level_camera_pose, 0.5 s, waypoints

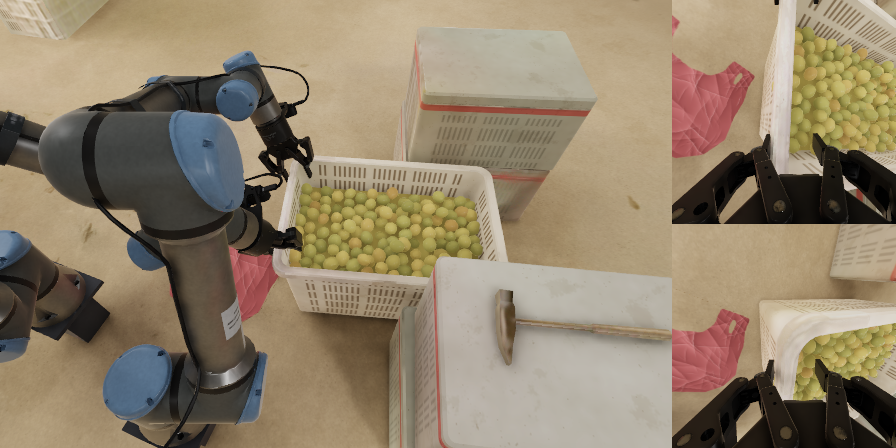R -95 791 704, 37 88 -30, 92 -39 0, 56. L -111 785 480, 37 88 30, 92 -39 0, 56. Camera 1073, 0 82 57, 100 0 0
R476698426537588470592461500056 L472696370537588530592461500056

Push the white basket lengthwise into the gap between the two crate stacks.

R478698426538587470592460500056 L473698370539587530591459500056
